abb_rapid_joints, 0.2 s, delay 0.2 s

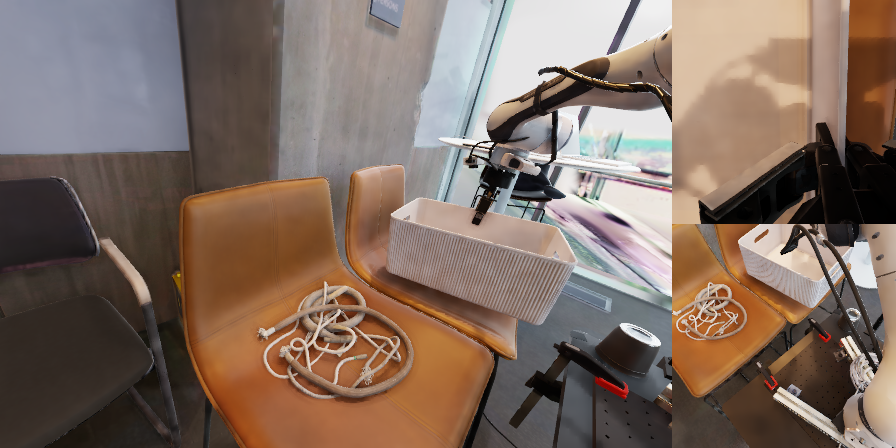R joints -18 56 -24 -68 32 116 119, 649 -386 123, 8 15 -99, 22 -97 -13, 5. Camera 426 483 407, 62 -67 -41, -69 -71 12
MoveAbsJ [-18.0,56.2,-24.3,-67.7,32.0,116.4,119.2], vmax, fine, tool0;
g_MoveTo 5.1;

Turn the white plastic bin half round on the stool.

MoveAbsJ [-19.3,58.5,-23.1,-65.9,34.6,117.4,122.1], vmax, fine, tool0;
g_MoveTo 0.0;
